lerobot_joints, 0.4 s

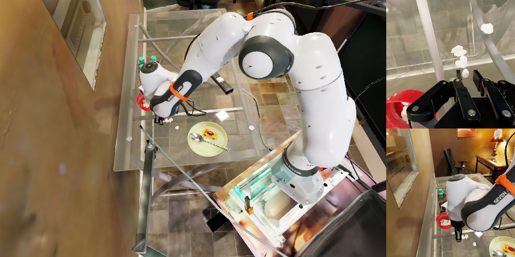R joints 25 36 7 -110 -8 146 -15, 531 324 15, -1 0 -100, -79 61 1, 27. Camera -49 527 898, 44 -29 -85, -56 -83 0
{"j1.pos": 24.5, "j2.pos": 36.4, "j3.pos": 6.7, "j4.pos": -110.0, "j5.pos": -7.6, "j6.pos": 145.9, "j7.pos": -15.4, "grip.pos": 31}

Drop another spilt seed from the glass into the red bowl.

{"j1.pos": 24.6, "j2.pos": 37.2, "j3.pos": 6.5, "j4.pos": -110.0, "j5.pos": -8.0, "j6.pos": 147.1, "j7.pos": -15.2, "grip.pos": 27}
